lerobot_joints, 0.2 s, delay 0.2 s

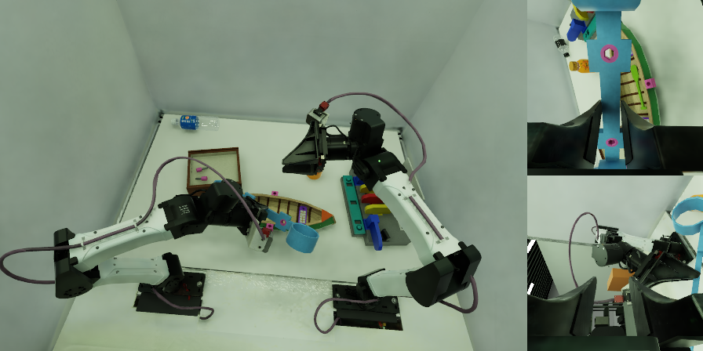R joints 25 77 79 -13 -68 67, 205 -18 418, -6 100 -7, 22 -6 -97, 43. L joints -61 56 52 -31 10 64, 160 31 238, 25 -79 -55, -66 28 -70, 24. Camera -195 21 944, 56 2 -83, 7 -100 2
{"right_j1.pos": 25.4, "right_j2.pos": 76.7, "right_j3.pos": 78.9, "right_j4.pos": -13.1, "right_j5.pos": -67.5, "right_j6.pos": 67.4, "right_grip.pos": 49, "left_j1.pos": -60.6, "left_j2.pos": 55.6, "left_j3.pos": 52.4, "left_j4.pos": -31.3, "left_j5.pos": 9.7, "left_j6.pos": 64.4, "left_grip.pos": 27}

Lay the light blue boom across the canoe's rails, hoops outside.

{"right_j1.pos": 25.3, "right_j2.pos": 76.8, "right_j3.pos": 78.5, "right_j4.pos": -13.2, "right_j5.pos": -67.8, "right_j6.pos": 67.2, "right_grip.pos": 50, "left_j1.pos": -39.6, "left_j2.pos": 49.1, "left_j3.pos": 50.5, "left_j4.pos": -7.2, "left_j5.pos": 43.6, "left_j6.pos": 97.4, "left_grip.pos": 0}
